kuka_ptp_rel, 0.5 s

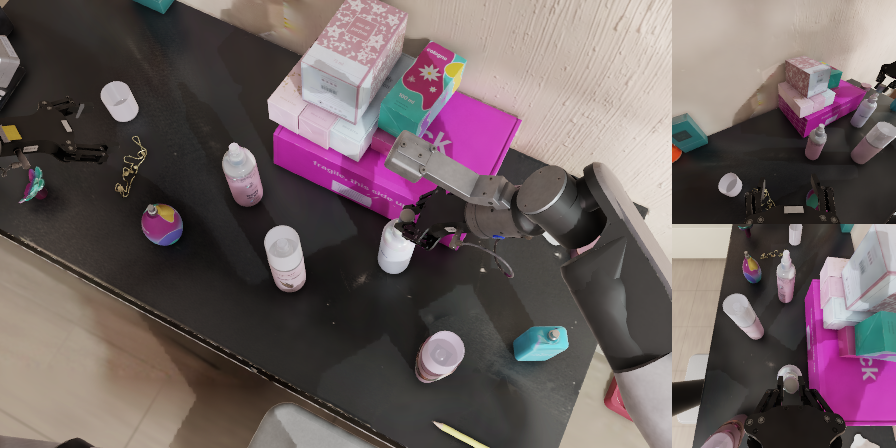R joints 80 20 -74 -78 33 50 59, 457 95 196, 0 57 -82, 100 0 -1, 20. L joints 42 60 -62 -90 -32 32 -72, 367 535 229, 70 -39 -60, -48 -88 0, 70. Camera 120 31 1030, 32 17 -93, 46 -89 0

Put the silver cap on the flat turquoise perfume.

R: PTP_REL {A1 -2.42, A2 11.60, A3 2.18, A4 -10.23, A5 1.33, A6 1.94, A7 -0.95}
R: GRIP(0.0)
